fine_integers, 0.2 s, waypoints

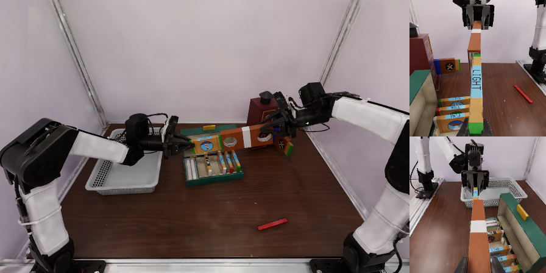R 340 -185 277, 1 96 -27, 100 -1 0, 21. L 335 57 206, 1 -100 -5, -100 -2 1, 12. Camera -176 10 659, 77 0 -63, 0 -100 0
34036,-18487,27665,-14179,-14023,-10702,2100,33495,5668,20607,12626,-12378,11900,1177

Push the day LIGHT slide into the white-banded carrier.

33828,-18265,27759,-14011,-14070,-10616,0,33427,7224,20775,12487,-12400,11581,0
